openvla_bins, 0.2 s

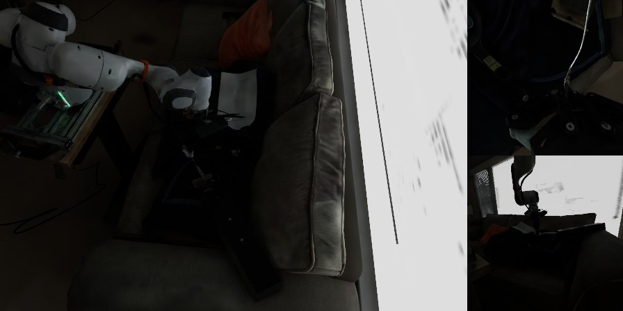R -168 -29 1339, -18 71 68, -72 38 -59, 6. Camera 1269, 0 -54 -84

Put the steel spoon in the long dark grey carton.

138 143 116 123 125 130 1
